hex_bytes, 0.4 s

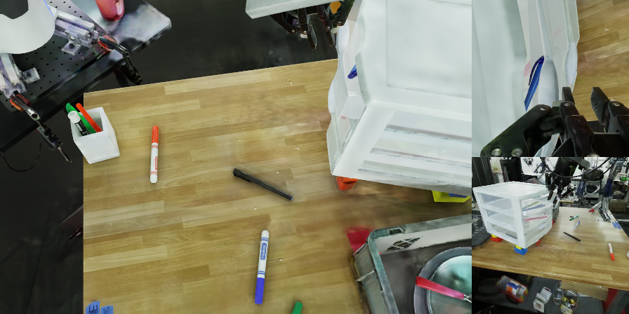R 150 499 494, 38 92 -8, -90 39 17, 21. Camera 777, 1 88 47, 100 -1 0

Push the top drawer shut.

8047C981A800800800C05
